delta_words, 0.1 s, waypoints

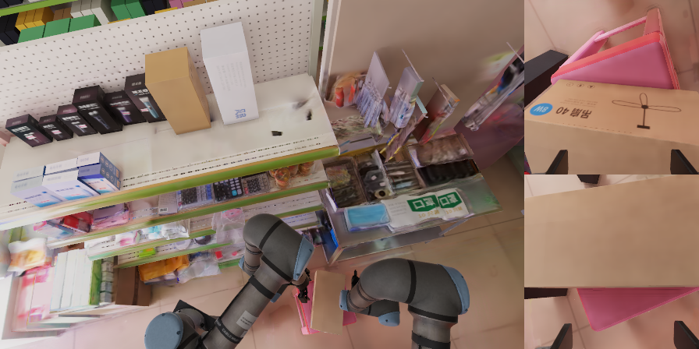R 303 1548 99, -32 94 -15, 17 21 96, 88. L 89 1547 135, 32 91 -25, 18 21 96, 88. Camera 868, -8 89 44, 100 9 0

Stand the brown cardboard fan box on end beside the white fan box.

R left 5 down 29 near 3 tipaway 1 L right 4 down 30 near 4 tipaway 1 ccw 1
